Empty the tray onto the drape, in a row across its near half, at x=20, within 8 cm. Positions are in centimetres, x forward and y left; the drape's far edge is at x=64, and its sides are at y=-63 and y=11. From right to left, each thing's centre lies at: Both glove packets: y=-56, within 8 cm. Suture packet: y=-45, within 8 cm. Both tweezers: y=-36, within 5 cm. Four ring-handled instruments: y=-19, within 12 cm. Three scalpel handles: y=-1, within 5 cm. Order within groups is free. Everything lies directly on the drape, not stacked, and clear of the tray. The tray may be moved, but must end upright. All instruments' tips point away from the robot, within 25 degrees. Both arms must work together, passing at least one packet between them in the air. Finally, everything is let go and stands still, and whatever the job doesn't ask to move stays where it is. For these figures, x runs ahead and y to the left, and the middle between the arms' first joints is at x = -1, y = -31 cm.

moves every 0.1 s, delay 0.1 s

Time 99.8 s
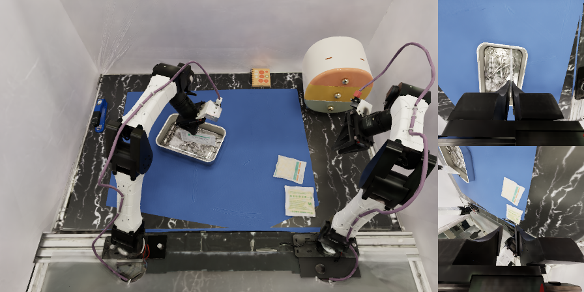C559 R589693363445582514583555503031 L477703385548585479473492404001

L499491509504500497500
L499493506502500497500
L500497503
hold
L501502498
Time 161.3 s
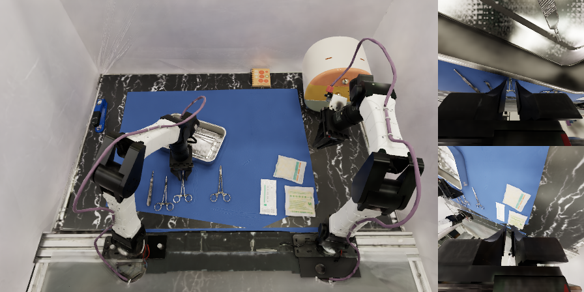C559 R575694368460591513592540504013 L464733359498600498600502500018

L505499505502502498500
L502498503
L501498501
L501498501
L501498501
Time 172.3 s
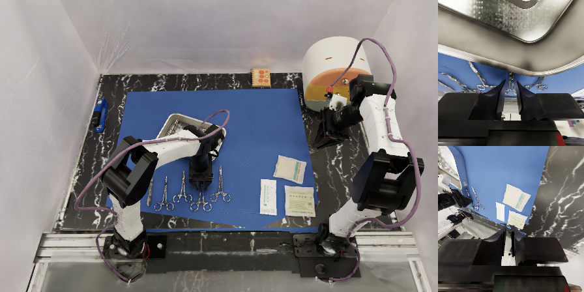C559 R575694368460591513592540504013 L481733349498600499600501499022

L502496503
L502496503
L502497503
L502497503
L502497503
L502497503
L501497503
L501497503
L502497503
L502497503
L502497502
L501497502
L501498501
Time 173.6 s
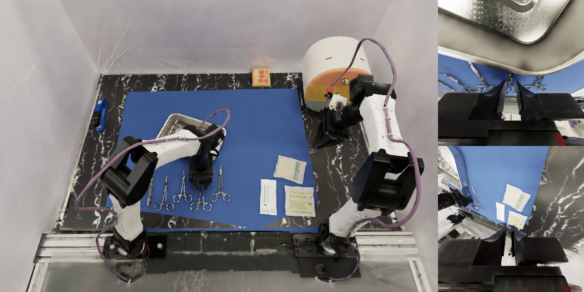C559 R575694368460591513592540504013 L481733350499600500600501498022

hold
hold
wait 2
L499495499
L499489499
L498468503499507501500
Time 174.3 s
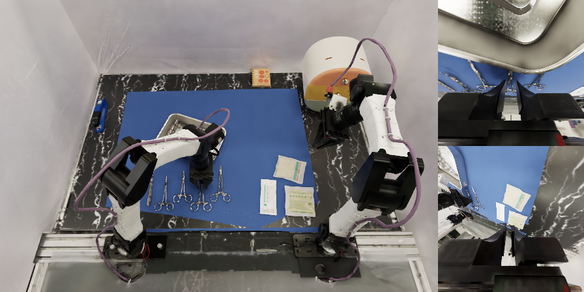C559 R575694368460591513592540504013 L482732351500600501600500498022

L496450506499513501500
L489449515498528502507
L480458519497540503507
L472478518495550506506
L471495516494555508500
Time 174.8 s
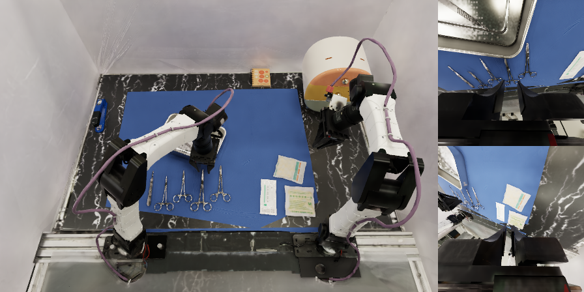C559 R575694368460591513592540504013 L483712361506599508595497468029

L473508516493558509500
L475512519493560508500
L476509525494560506500
L477507529495560504500
L478508529495561504500
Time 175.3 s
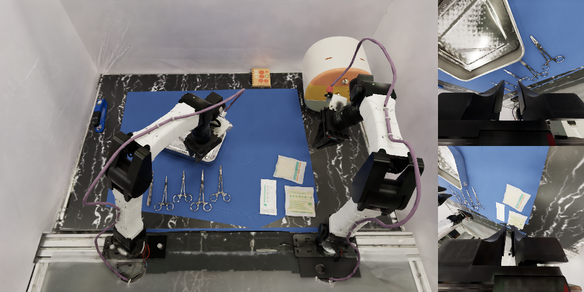C559 R575694368460591513592540504013 L476712370503600505554502416029

L480509528495561504500
L481510528495561504500
L482510528495561504500
L482510529495561504500
L483511529495561504500
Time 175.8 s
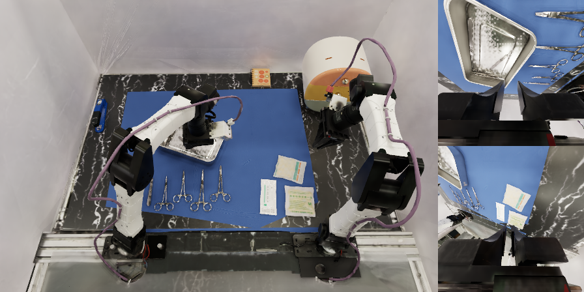C559 R575694368460591513592540504013 L470711382503600505488505401029

L484514527495561504500
L486516524494561504500
L490528517494545503500
L494540511494530502500
L497545504494516502500
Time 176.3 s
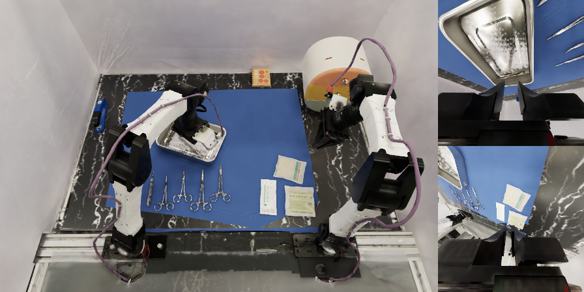C559 R575694368460591513592540504013 L465712392502600504434504425029

L498548498494508502500
L497540496494504502500
L497530495494502501500
L497523495494501501500
L496522492494500501500
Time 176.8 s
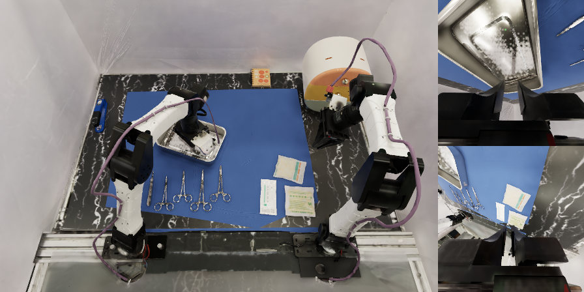C559 R575694368460591513592540504013 L466719393502600504428504430029

L496522491493500501500
L496522491493500501500
L496520491493500501500
L497514493495499501500
L499506495
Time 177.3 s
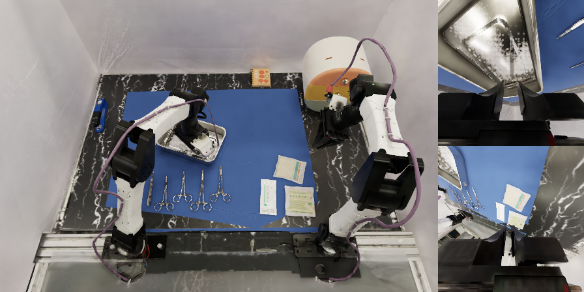C559 R575694368460591513592540504013 L464724392499600499428499430029

L502500498
L502498499
L502498499
L502498499
L501497500
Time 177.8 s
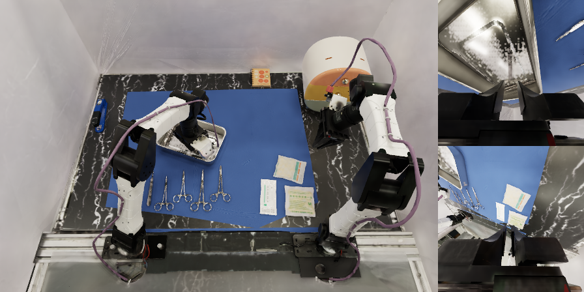C559 R575694368460591513592540504013 L464725392500600498428499430029

L501497500
L501497500
L501497500
L501497500
L500498500
L500498500
L500498500
L500498500
L500498500
L500498500
L501498500
L502501499
L504504499
L504507498500501500500
L504511498
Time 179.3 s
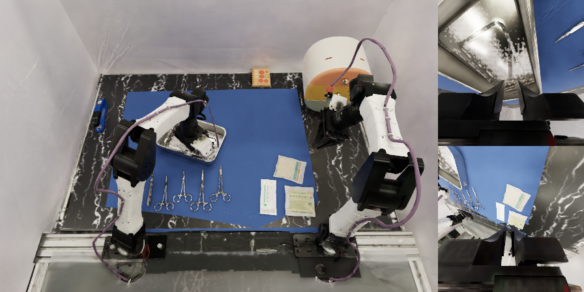C559 R575694368460591513592540503013 L464725391500600498429499429029

L504516498
L505520499
L504520501
L504520502
L503520502
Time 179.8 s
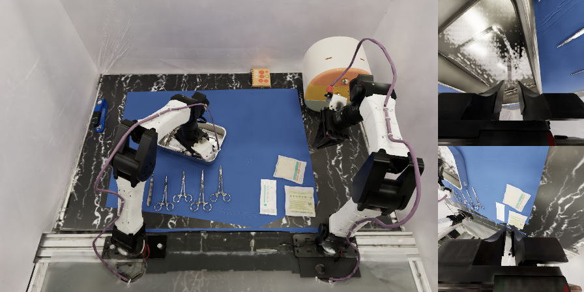C559 R575694368460591513592540503013 L465729391500600499429499430029

L503522500
L502520499
L502517499
L502515499
L502515498
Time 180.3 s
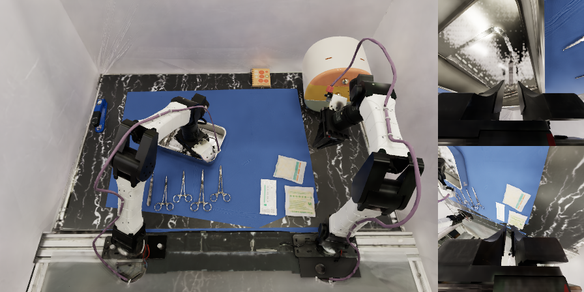C559 R575694368460591513592540503013 L465731392501600500429501430029

L502515498
L502515497
L501513497
L501508498
L500504499
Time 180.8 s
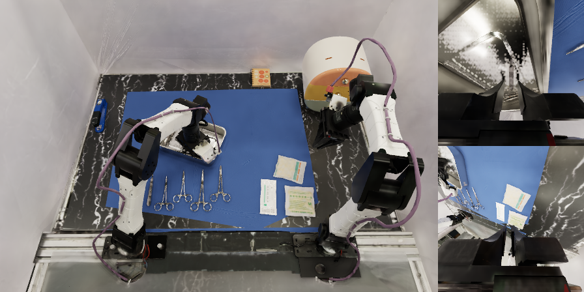C559 R575694368460591513592540503013 L465733391500600499429500430029

L500504499
L500504499
L500503499
L500503498
L500503498499500500470
L500503499499500500470
L500502499499500500481
L500502499499500499491
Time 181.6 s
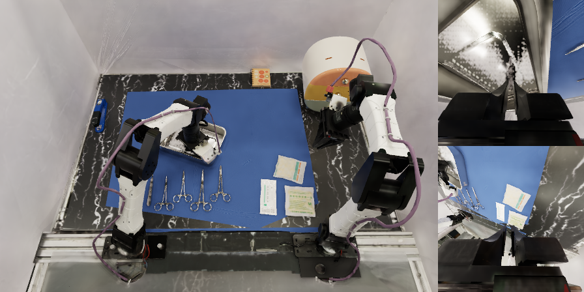C559 R575694368460591513592540503013 L465733391500600499429499430010

L500502499499500499491
L500502499499500499491
L500502499
L500502499
L500502499
L500502499
L500502499
L500502499
L500499499
L500495499
L500487499
L500478500
L500457500
L501437501
L499427501502497499491
L494427495502493499491
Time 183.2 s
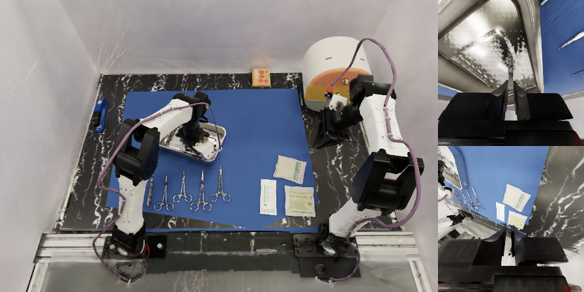C559 R575694368460591513592540503013 L467724393500600498429499430010

L485443482500483500491
L479452476501473500491
L473460471503460499491
L470466468505451499491
L465474463504444500491
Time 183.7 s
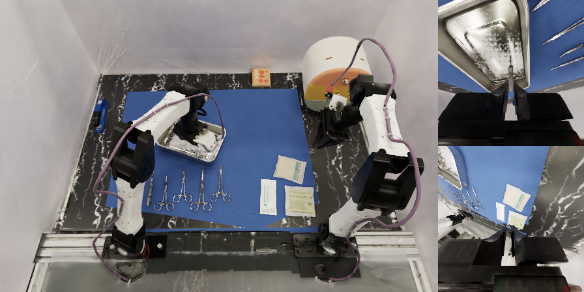C559 R575694368460591513592540503013 L462715385499600495451496413010

L463478465504440500491
L465480469506439500491
L467481471507438499491
L468481471508438499491
L468482471508438500491
